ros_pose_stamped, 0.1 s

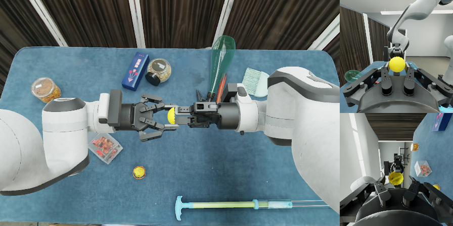R 466 -10 251, -10 99 0, 0 0 -100, 70. L 463 7 248, 10 -100 0, -100 -10 1, 45. Camera 242 -3 844, 36 3 -93, 10 -100 1
right_pose: {position: {x: 0.4660, y: -0.0099, z: 0.2507}, orientation: {x: -0.706, y: -0.037, z: 0.035, w: 0.706}}
right_gripper: {position: 0.0700}
left_pose: {position: {x: 0.4631, y: 0.0075, z: 0.2478}, orientation: {x: 0.526, y: -0.474, z: 0.521, w: 0.477}}
left_gripper: {position: 0.0449}

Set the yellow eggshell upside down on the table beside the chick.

right_pose: {position: {x: 0.4682, y: -0.0380, z: 0.2511}, orientation: {x: -0.714, y: -0.032, z: 0.035, w: 0.699}}
right_gripper: {position: 0.0699}
left_pose: {position: {x: 0.4598, y: 0.0177, z: 0.2458}, orientation: {x: 0.533, y: -0.481, z: 0.515, w: 0.469}}
left_gripper: {position: 0.0049}
